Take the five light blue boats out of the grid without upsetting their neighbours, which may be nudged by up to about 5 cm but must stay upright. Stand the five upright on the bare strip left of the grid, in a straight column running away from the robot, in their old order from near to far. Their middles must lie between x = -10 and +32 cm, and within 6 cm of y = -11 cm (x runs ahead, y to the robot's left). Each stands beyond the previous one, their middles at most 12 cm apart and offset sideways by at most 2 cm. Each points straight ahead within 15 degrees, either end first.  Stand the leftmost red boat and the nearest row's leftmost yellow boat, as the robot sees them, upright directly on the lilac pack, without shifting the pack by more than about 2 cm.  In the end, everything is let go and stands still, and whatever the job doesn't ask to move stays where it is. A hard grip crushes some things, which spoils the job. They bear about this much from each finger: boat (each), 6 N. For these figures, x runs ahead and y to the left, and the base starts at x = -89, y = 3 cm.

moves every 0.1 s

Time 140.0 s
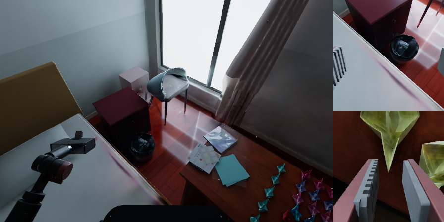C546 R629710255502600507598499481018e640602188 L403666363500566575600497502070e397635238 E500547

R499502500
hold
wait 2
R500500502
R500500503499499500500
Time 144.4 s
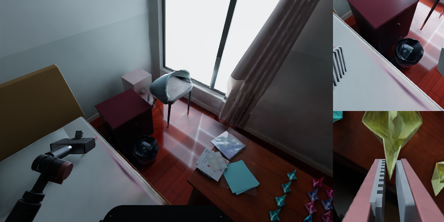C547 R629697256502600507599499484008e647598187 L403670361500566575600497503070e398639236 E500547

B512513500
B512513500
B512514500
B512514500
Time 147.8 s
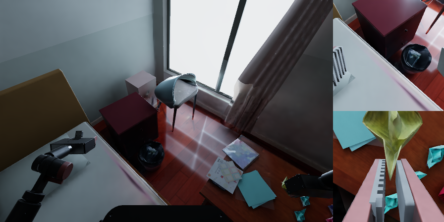C547 R624674297502600507599499489008e639622226 L399669361501566575600497501070e392638236 E500547

R500495506e500501506
hold
hold
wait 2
R500502503e499501501
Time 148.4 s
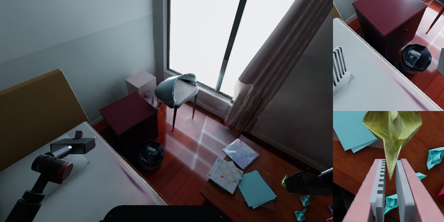C547 R624674297502600507599499489008e639622228 L399669361501566575600497501070e392638236 E500547

R499507512501501502500e496504506
R497513523502502503500e490508513
R496520533502503503500e485511522
R493525541502504504500e481512530
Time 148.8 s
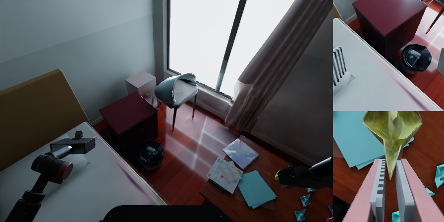C547 R623681308498600509599503486008e634625235 L399669361501566575600497501070e392638236 E500547

R489528547501503504500e478512536
R485530550501501503500e475510541
R481531550e472507543
R478530549500498500500e471504545
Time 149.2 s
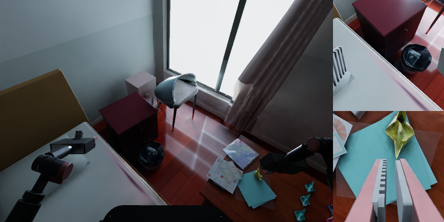C547 R617694328495599510599507485006e624629251 L399669361501566575600497501070e392638236 E500547

R476527547499496499500e471499546
R475523543499495498500e472496543
R476518537500494497500e474493538
R479514531500493497500e476492533
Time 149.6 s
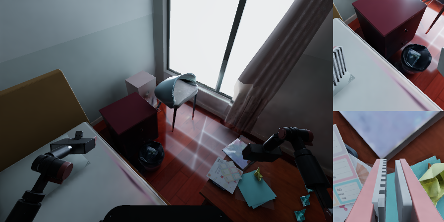C547 R608703345497600508600503493006e613627268 L399669361501566575600497501070e392638236 E500547

R483510525499494497500e480491528
R487506518499496497500e485492521
R492503511500497498500e491495512
R496501504e497499504
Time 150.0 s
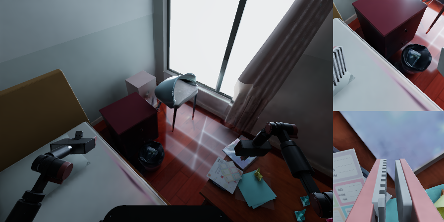C547 R603706351500600507600500499006e608624276 L399669361501566575600497501070e392638236 E500547

hold
hold
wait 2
R502501497500501500500e502502497
R508502487500504501500e507507487
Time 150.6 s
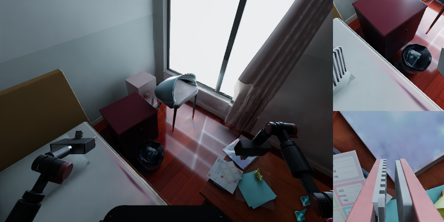C547 R603705351500600508600500498006e608625274 L399669361501566575600497501070e392638236 E500547

R515501475500508502500e512512474
R522501464499510501500e516514464
R526498458499511500500e519513459
R528495455500511499500e520511456
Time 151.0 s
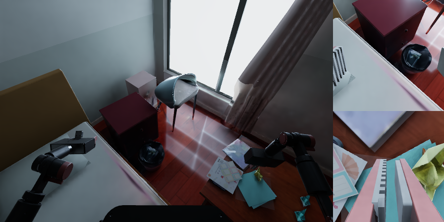C547 R612705336500600508599501483006e615630261 L399669361501566575600497501070e392638236 E500547

R526493457500510499500e518507458
R521493465499507499500e514504467
R513495479500504499500e509501480
R505498492e504501492
